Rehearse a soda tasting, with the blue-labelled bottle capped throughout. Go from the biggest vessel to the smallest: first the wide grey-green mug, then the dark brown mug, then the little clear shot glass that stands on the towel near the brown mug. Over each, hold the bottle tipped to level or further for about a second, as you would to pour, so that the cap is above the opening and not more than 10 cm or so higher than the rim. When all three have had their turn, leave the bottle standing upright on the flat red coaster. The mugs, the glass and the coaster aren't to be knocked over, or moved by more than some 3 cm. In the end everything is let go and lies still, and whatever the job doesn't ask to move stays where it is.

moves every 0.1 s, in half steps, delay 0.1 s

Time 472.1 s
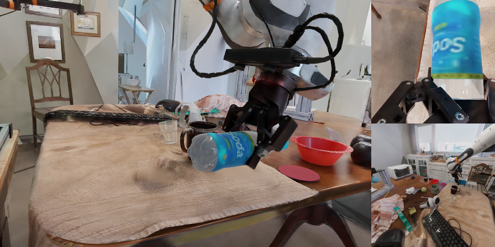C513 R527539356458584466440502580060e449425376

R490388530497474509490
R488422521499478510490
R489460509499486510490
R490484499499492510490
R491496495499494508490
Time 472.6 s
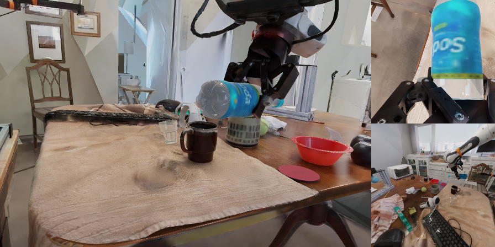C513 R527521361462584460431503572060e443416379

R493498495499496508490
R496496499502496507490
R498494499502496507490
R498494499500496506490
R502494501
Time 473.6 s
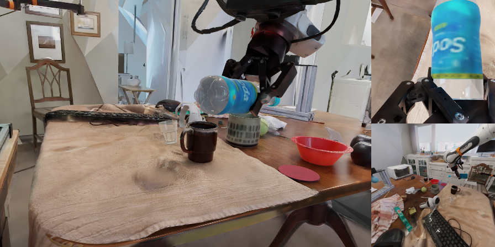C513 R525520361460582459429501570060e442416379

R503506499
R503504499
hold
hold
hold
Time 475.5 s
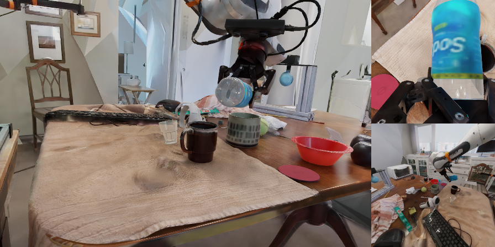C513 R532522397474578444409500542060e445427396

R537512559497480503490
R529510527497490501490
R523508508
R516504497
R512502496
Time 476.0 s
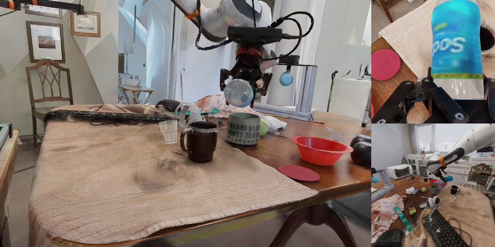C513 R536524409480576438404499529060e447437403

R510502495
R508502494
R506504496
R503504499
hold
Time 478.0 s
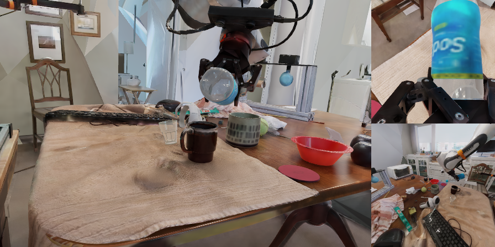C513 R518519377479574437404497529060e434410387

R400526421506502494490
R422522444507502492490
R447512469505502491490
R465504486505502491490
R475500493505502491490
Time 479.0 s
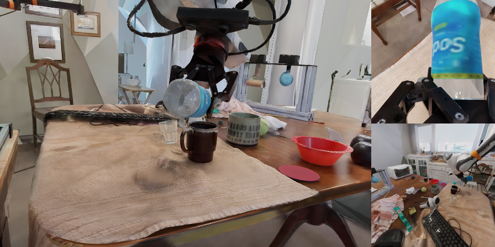C513 R505524364481576438404498528060e425401381

R487502495
R494502500
R499504502
R503502503
R498498512498498499490
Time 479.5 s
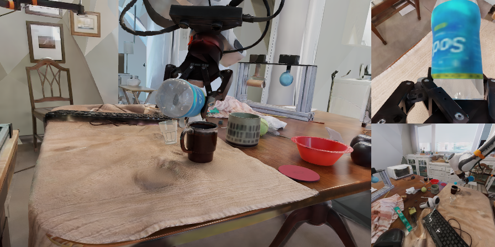C513 R502523364481577439404499529060e422399380

R493492519498496499490
R478484545500488500490
R464478568500482500490
R448486596500474500490
R436498613498470499490
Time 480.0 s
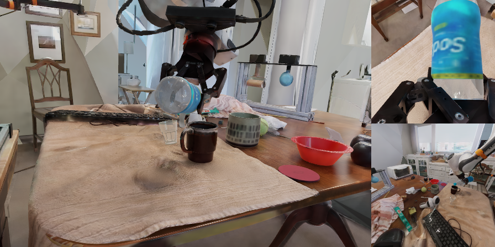C513 R500523371485577438403499523060e420398381

R435518609498470499490
R441536596498472499490
R458538566500480500490
R476532540499486502490
R492520516499492502490
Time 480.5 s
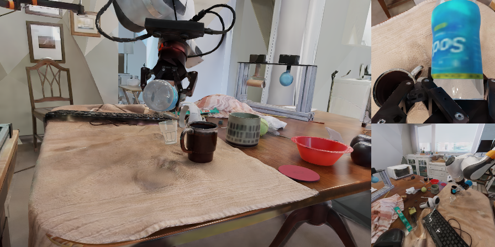C513 R488527390496577436400500506060e414396385

R504510506
R508506503
R508506503
R508506503
R508506503
R508506503
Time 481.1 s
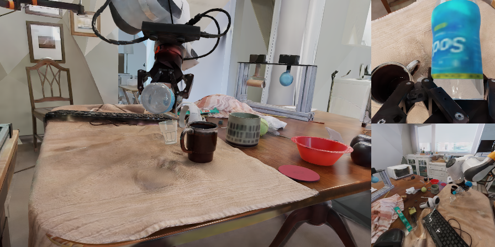C513 R487528391497577436400499503060e414396386

R506506502
R508504503
R508502501
R508500503
R504500501
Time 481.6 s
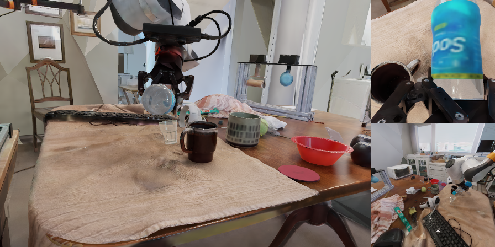C513 R488529392497577436400499503060e415396386

hold
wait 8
R509494499506500500490
R518492498513500500490
R549484498532500498490
R574476500549500498490
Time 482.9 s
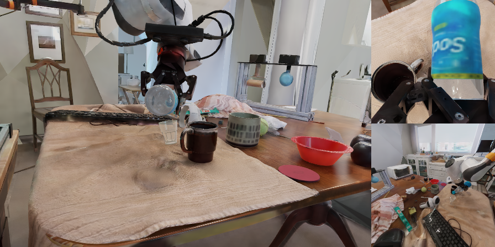C513 R489529392497577436400499503060e416396386

R604466498568502498490
R623458494579500498490
R637458495584500495490
R644464495585498493490
R646472500584498491490
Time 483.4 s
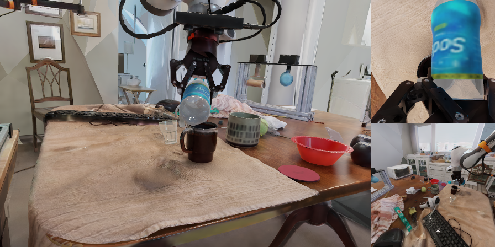C513 R510524391497597477400498505060e417395376

R650484505584498491490
R655498511584498491490
R658506514584498491490
R652514512585496493490
R648516513587496494490
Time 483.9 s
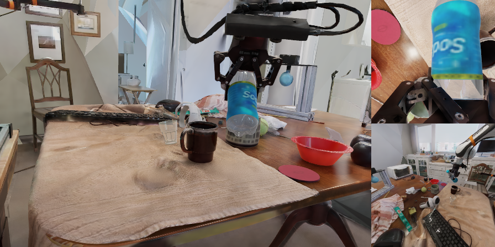C513 R534519390501595530400499505060e428402367

R646518512587496494490
R642520511587498492490
R636532511581498492490
R630542511575498492490
R613550509558498492490
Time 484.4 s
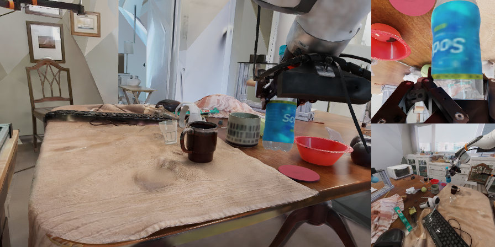C513 R553521390502571570400498505060e445421353

R598554511545500492490
R572542512528500493490
R550528513517500493490
R533510514510498495490
R523498512508498496490
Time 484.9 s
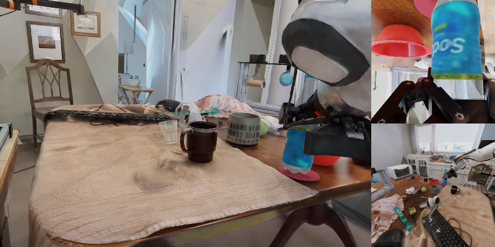C513 R567531390503552586400498505060e456449345

R515494512
R511498512
R506502513
R504504512
R504504512
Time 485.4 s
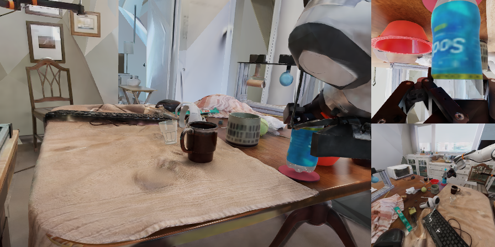C513 R569530390503549587400501504060e457453346

R504504508
hold
hold
R498500493
R498500495
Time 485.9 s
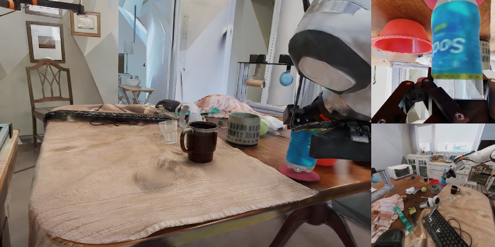C513 R570531392503548588400500504060e457455346

hold
hold
hold
hold
hold
hold
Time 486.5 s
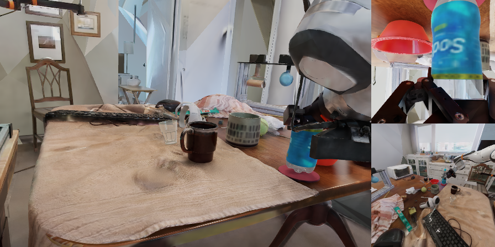C513 R570531391503549587400500504060e457455346

hold
R498500499
R498502499
R499508502
R499512504
R499514504
R499516504
R499516502
R501514503
R501512503500502500530
R502512501500502500530
R502510501500502500530
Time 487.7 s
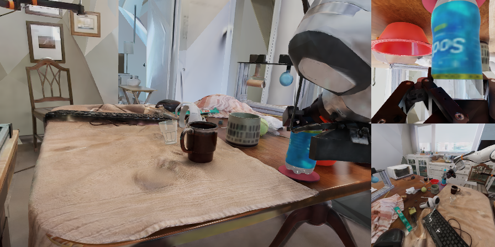C513 R570532391503549587400500504064e458455347

R502510501498502499521
R501504492499502497512
R502498482
R501474454
R500452428
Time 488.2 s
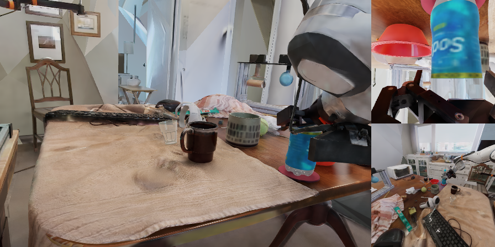C513 R570533391503549587400499504089e457455346

R497428404
R490412393
R488420411
R489438433
R489466464497494503500
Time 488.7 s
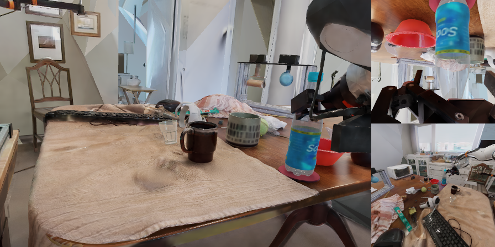C513 R570522375507548587400502507089e455453341

R490486486497494503500
R491496497497494503500
R491502497497496503500
R493502495497496503500
R493502495495496502500
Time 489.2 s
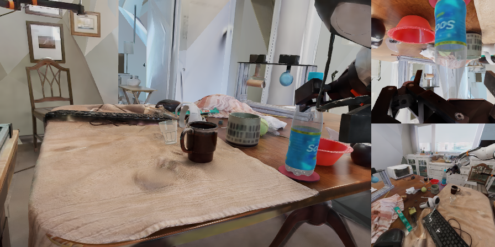C513 R570518372506548588400501506089e455452340

R495500496
hold
hold
hold
hold
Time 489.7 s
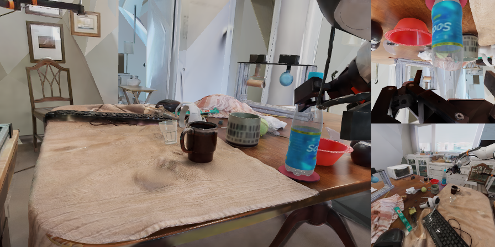C513 R569518372504550587400500504089e455452340

hold
hold
hold
hold
hold
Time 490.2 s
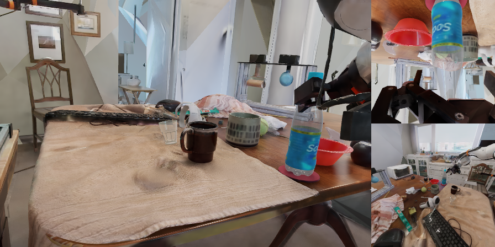C513 R569519372504550587400500504089e455452340

hold
hold
hold
hold
hold
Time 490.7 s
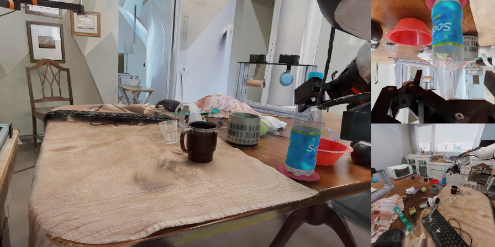C513 R569518372504550587400500504089e455453340

hold
hold
hold
hold
hold
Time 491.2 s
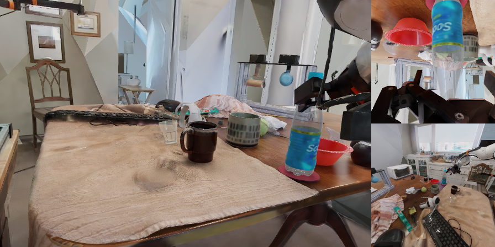C513 R569518372504550587400500504089e455453340

done
